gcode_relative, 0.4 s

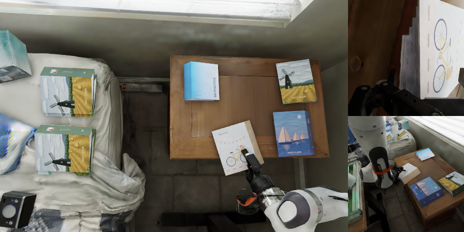R 395 -21 -24, 74 19 -64, 60 23 76, 87. Camera 427 323 876, 15 -9 -98, -5 -100 8

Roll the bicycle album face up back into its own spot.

G91 G1 X0.5 Y-0.1 Z-0.2 A0.0 B0.0 C0.0 S82.9
